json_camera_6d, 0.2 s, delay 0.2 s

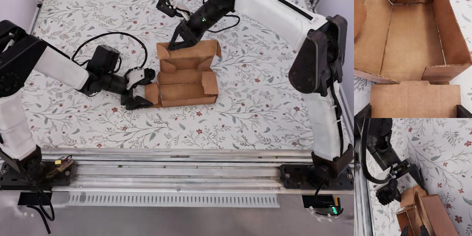R -12 -209 740, -70 43 57, 27 -58 77, 13. L -92 -80 854, 81 20 55, 8 89 -44, 81. Camera 750, 2 -45 -90
{"right": {"position": [-0.012, -0.209, 0.740], "rotation": [-0.664, -0.691, -0.286, 0.269, -0.577, 0.771], "gripper": 0.013}, "left": {"position": [-0.092, -0.080, 0.854], "rotation": [0.581, -0.405, -0.706, 0.082, 0.892, -0.444], "gripper": 0.081}}

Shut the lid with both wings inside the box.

{"right": {"position": [-0.016, -0.200, 0.746], "rotation": [-0.680, -0.684, -0.264, 0.270, -0.568, 0.777], "gripper": 0.014}, "left": {"position": [-0.092, -0.080, 0.854], "rotation": [0.581, -0.407, -0.704, 0.084, 0.891, -0.446], "gripper": 0.070}}
